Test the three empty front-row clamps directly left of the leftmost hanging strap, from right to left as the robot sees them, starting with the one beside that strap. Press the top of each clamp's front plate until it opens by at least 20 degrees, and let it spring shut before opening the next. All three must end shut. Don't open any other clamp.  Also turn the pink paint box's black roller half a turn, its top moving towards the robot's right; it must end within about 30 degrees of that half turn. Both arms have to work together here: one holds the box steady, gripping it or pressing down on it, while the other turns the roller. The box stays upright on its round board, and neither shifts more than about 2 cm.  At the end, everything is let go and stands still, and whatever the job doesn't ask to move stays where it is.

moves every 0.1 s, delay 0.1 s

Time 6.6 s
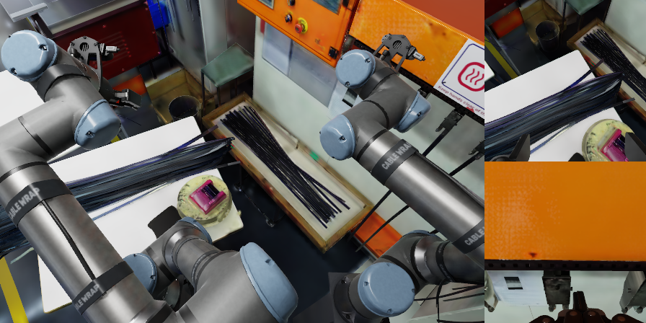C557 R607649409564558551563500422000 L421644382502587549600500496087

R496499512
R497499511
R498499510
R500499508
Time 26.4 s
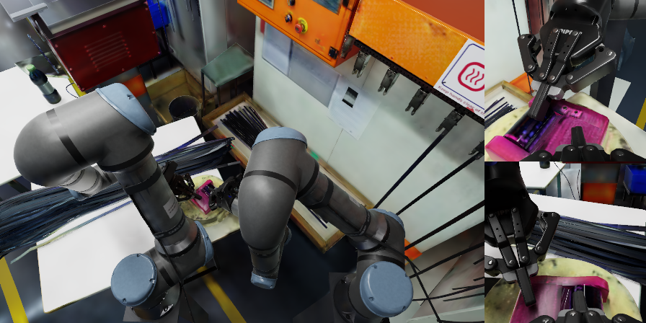C557 R468750377436550558568500574000 L461752368582550474470500405001

R499505502 L502503499
R500504501 L501502499
R501504501
R501504501
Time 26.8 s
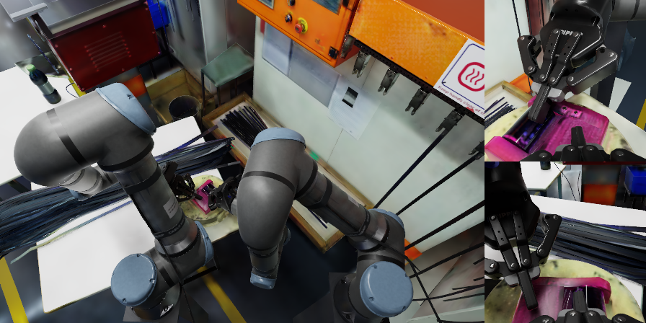C557 R468750377436549558567501574000 L461752368582550474470500405001

R501504501
R501504501
R501504501
R502504501
R502504501
R504503504
R506501506
R508501509
R511502511
R511503511
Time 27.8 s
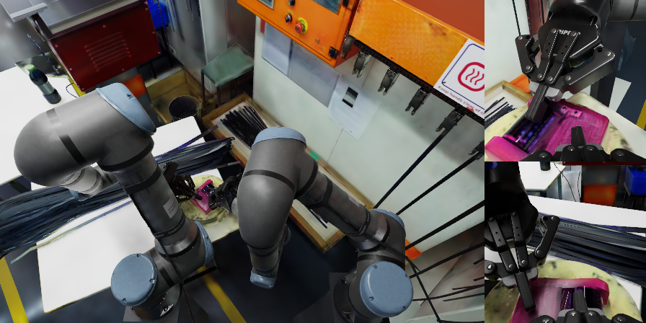C557 R468750378435549558567501574000 L461752368582550474470500405001

R511503510
R511504510
R510506508
R508505506
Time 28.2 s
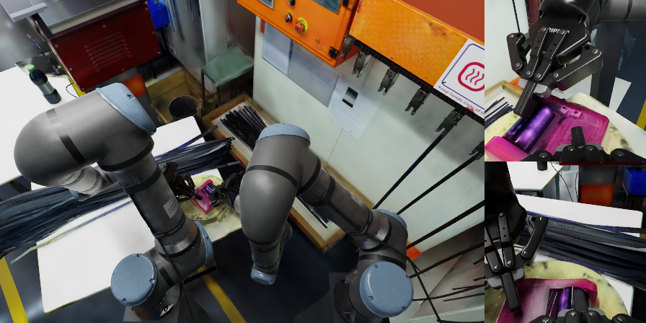C557 R470750380436549559568501574000 L461752368582550474470500405001

R507507505
R506508504
R505508503
R505506503
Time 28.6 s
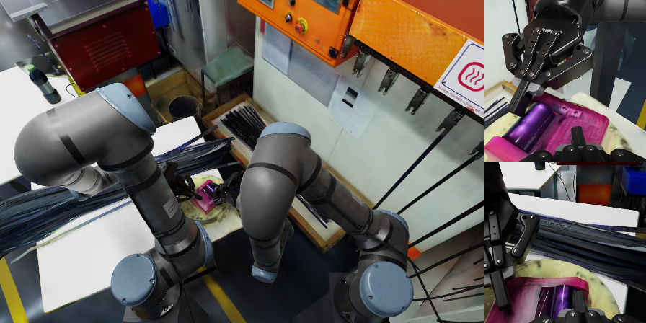C557 R472751382436549559568500573000 L461752368582550474470500405001

R505503504
R503496502
R502490501
R501490500
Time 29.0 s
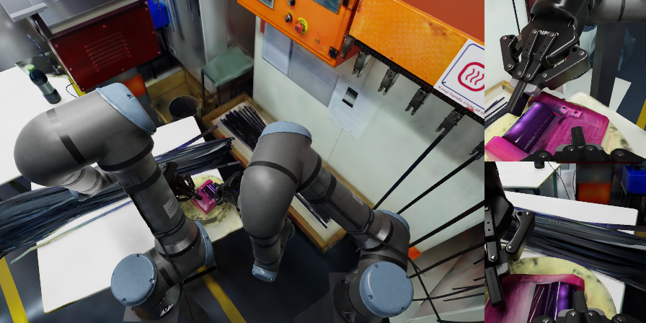C557 R473752383436550559568500573000 L461752368582550474470500405001

R500490501
R500493501
R500496501
R500497501
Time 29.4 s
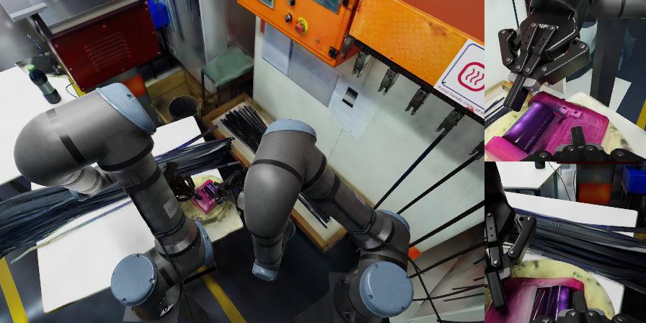C557 R473750383436550558568500574000 L461752368582550474470500405001

hold
hold
hold
hold
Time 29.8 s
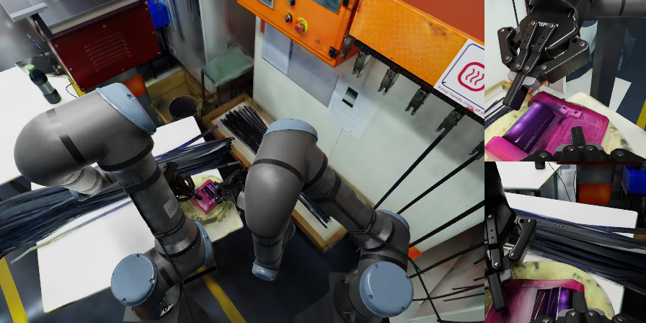C557 R473749383436550558568500574000 L461752368582550474470500405001

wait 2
R496501496
R491501492
R487501488
R483501484
R484501485
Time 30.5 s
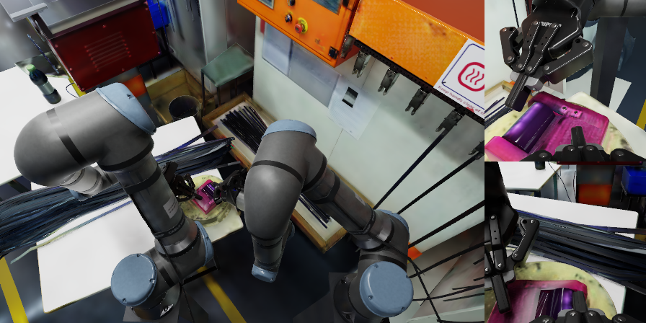C557 R472749382436550559568500573000 L461752368582550474470500405001

R486502487
R488503489
R492505493
R495508496
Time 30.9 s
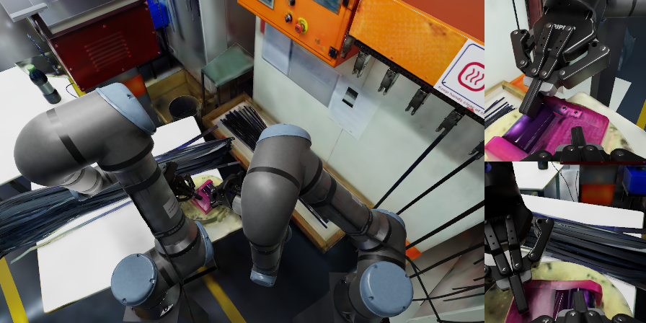C557 R469749379436550559568500573000 L461752368582550474470500405001

R499507500
R502505502
R505503505
R508503507
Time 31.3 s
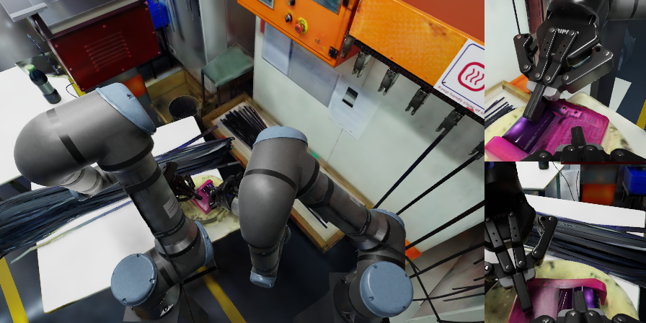C557 R468750378436550559568500573000 L461752368582550474470500405001

R509503508
R509503508
R509505508
R509506507
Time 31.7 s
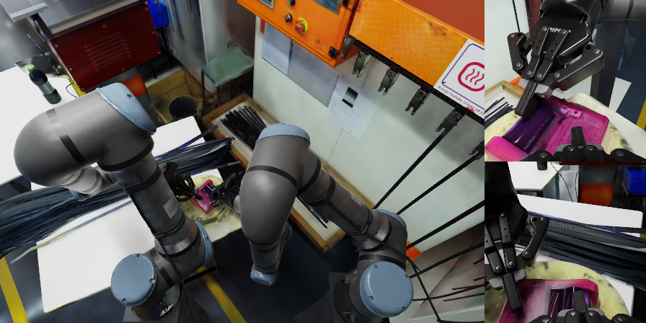C557 R470750380436549559568500573000 L461752368582550474470500405001

R507506505
R506507504
R504507503
R503507502
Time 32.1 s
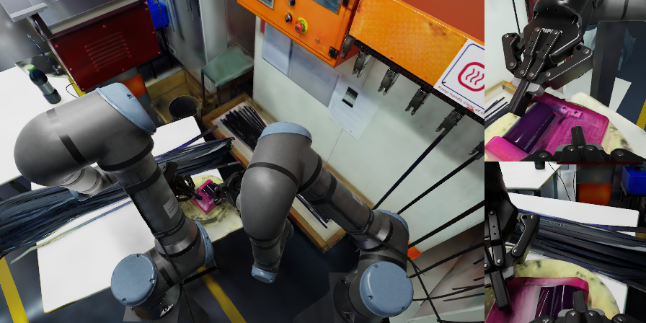C557 R472751382436549559568500573000 L461752368582550474470500405001

R503505502
R504502503
R503496502
R501489501
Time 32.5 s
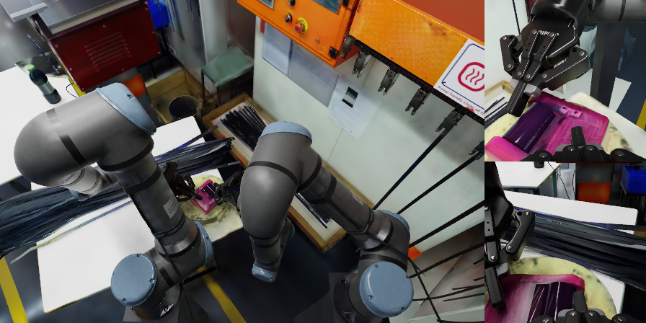C557 R473752383436550559568500573000 L461752368582550474470500405001

R500489500
R500491499
R499495499
R499498499
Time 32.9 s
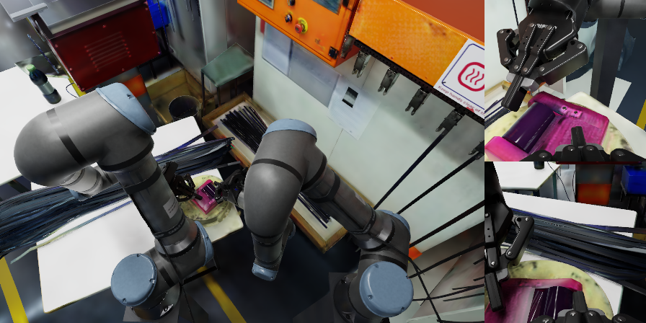C557 R473749383436550559568500573000 L461752368582550474470500405001

hold
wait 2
R513486503495500494500 L498490500
R526472506490500489500 L496478501
R540459510485500484536 L486464504500500500536
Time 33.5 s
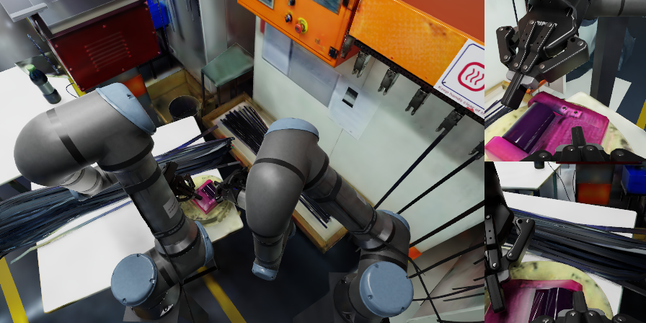C557 R474748383437551558568500574000 L461752368582550474470500405001

R549451512482500481536 L476454509500500500536
R541461509485500484536 L478461508500500500536
R531473506489500489536 L483472506500500500536
R519485503493500494524 L489483503500500500528
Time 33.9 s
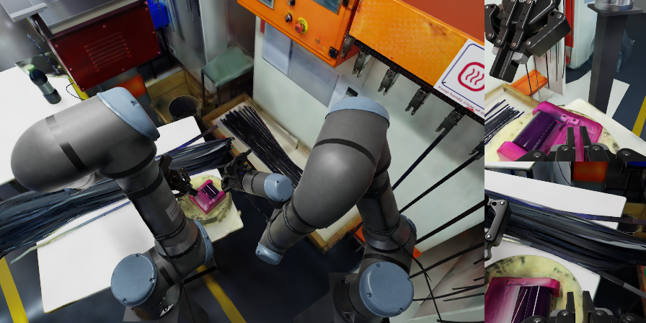C557 R482739386444565552568500574012 L458744369582550474470500405009

R511493501497500497509 L494491502500500500513
R506497501 L497496501
R503498501 L498498501
hold
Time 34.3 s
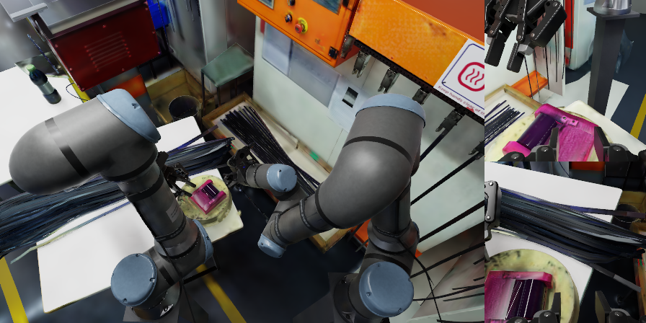C557 R486735386448571548568500574036 L455740369582550474470500405037

hold
hold
hold
hold
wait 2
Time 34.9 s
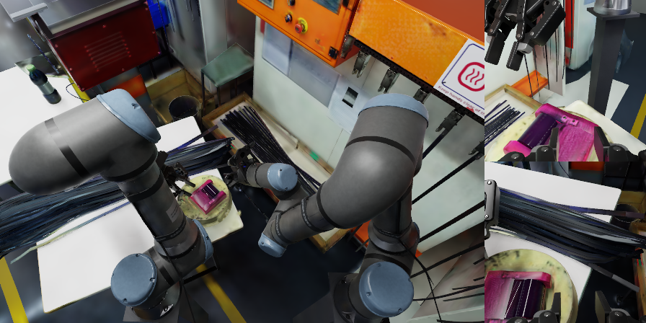C557 R487735387448571548568500574036 L455739370582550474470500405037

hold
hold
hold
hold
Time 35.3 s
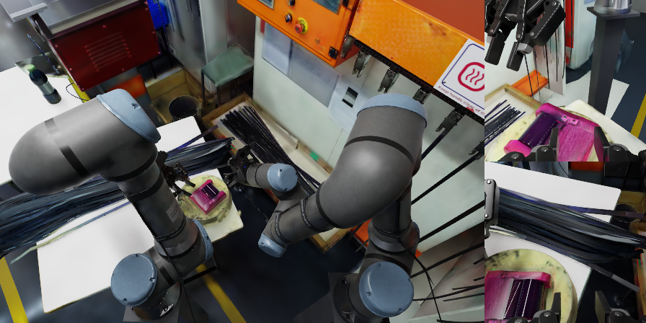C557 R487735387448571548568500574036 L455739370582550474470500405037

hold
hold
hold
hold
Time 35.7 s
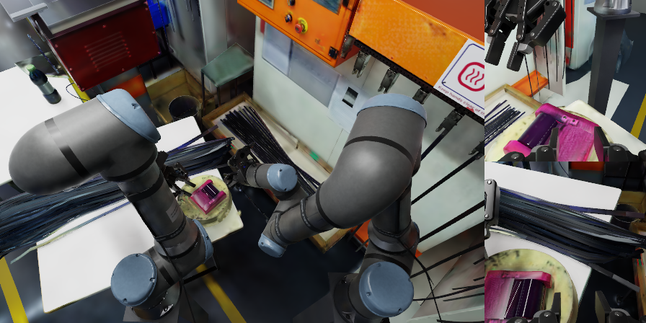C557 R487735387448571548568500574036 L455740370582550474470500405037

done
